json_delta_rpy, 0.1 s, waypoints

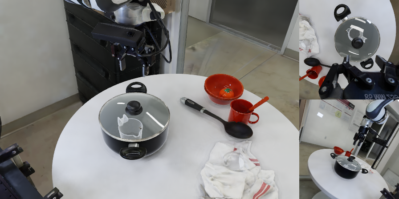R 582 3 284, 0 -1 -100, -25 97 -1, 75. Camera 105 -497 737, 57 52 -63, 67 -74 0

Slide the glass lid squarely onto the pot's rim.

{"arm": {"position": {"x": -4.3, "y": 0.4, "z": 4.9}, "rotation": {"roll": 0.2, "pitch": 0.5, "yaw": 0.3}}}
